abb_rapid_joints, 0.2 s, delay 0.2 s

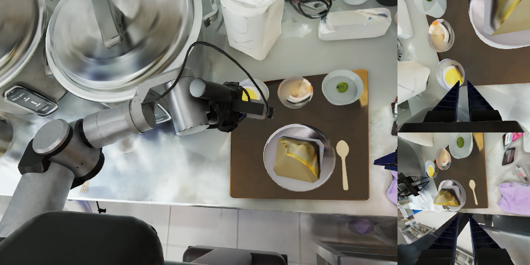R joints 36 -97 -36 -92 -131 79 -87, 278 -414 191, 18 47 -86, -21 -84 -50, 26. L joints -80 20 -61 -78 61 71 118, 438 -117 81, 24 -35 -91, -94 16 -31, 21. Camera 158 -197 851, 26 24 -93, 6 -97 -23
T_ROB_R: MoveAbsJ [35.5,-97.0,-36.1,-92.4,-131.0,78.6,-87.1], vmax, fine, tool0;
T_ROB_R: g_MoveTo 26.3;
T_ROB_L: MoveAbsJ [-80.4,20.2,-61.5,-77.9,60.7,70.7,118.1], vmax, fine, tool0;
T_ROB_L: g_MoveTo 20.6;

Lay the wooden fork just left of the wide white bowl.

T_ROB_R: g_MoveTo 26.0;
T_ROB_L: MoveAbsJ [-78.0,24.3,-60.6,-83.4,62.5,73.0,118.2], vmax, fine, tool0;
T_ROB_L: g_MoveTo 22.1;
